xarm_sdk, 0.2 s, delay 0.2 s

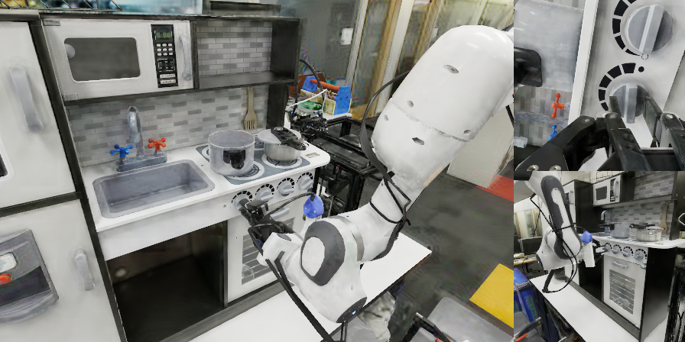R 592 137 464, 99 -12 0, -2 -17 -99, 29. Camera 115 531 916, 65 -58 -48, -65 -76 4
arm.set_servo_cartesian([592.2, 137.2, 464.2, -90.1, -9.9, -96.7])
arm.set_gripper_position(276)

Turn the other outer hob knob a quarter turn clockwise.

arm.set_servo_cartesian([591.8, 138.8, 464.1, -90.1, -9.9, -96.5])
arm.set_gripper_position(4)
